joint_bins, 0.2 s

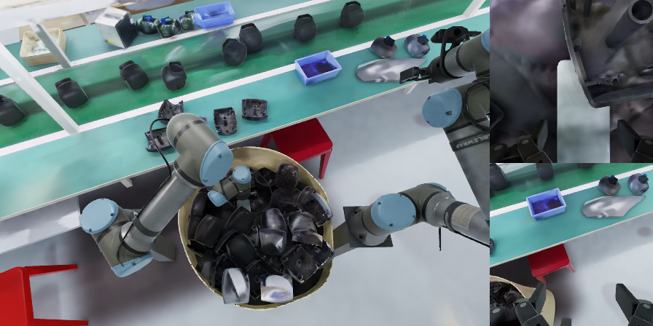R joints -73 -54 -112 -79 83 16, 367 -537 425, 47 0 -88, 0 -100 0, 88. L joints -140 -147 -119 -7 87 -56, 191 14 -247, -4 -2 -100, 10 -100 1, 88. Camera -239 13 1098, 43 -1 -90, -1 -100 0

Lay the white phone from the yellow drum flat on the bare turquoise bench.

128 128 128 128 128 128 255 128 127 129 128 128 128 139
